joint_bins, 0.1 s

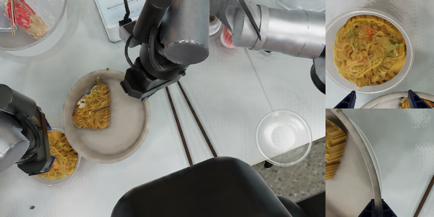R joints -65 -47 50 -103 -86 82 -36, 333 -41 128, -5 36 -93, 16 -92 -36, 7. L joints -57 64 -48 -119 80 89 -55, 313 167 120, 0 -5 -100, 98 -19 1, 56. Camera 137 -8 1063, 17 -6 -98, -36 -93 0

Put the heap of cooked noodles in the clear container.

128 128 128 128 128 128 128 0 126 122 129 133 128 126 122 129
